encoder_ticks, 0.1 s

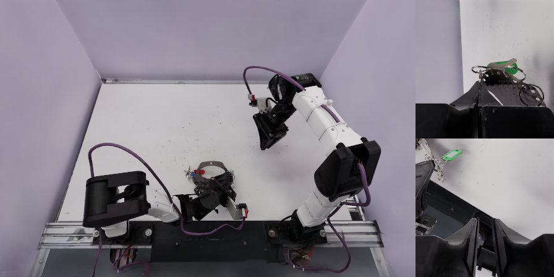R joints 14 100 96 -85 -19 -12, 262 -191 198, -7 32 -94, 44 -84 -32, 15. L joints -79 101 31 52 -29 65, 186 -65 97, 63 -72 -29, -38 4 -92, 1. Camera -110 11 854, 52 0 -86, 0 -100 0
2202,3188,3138,1078,1828,1906,15,1148,3201,2396,2636,1724,2789,1

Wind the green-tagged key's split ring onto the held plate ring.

2165,3160,3129,1102,1793,1859,15,1148,3201,2397,2642,1720,2790,0
